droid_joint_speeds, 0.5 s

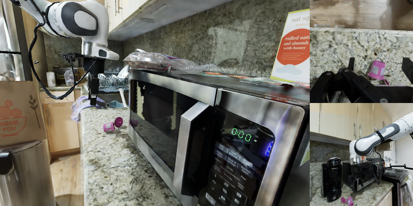R joints -6 11 17 -108 -1 114 32, 570 108 152, -11 2 -99, 33 94 -2, 75. Camera 319 -456 321, 71 65 -27, 69 -73 6

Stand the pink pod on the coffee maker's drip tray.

[-0.01, 0.32, -0.04, 0.26, 0.06, 0.01, 0.12, 0.22]
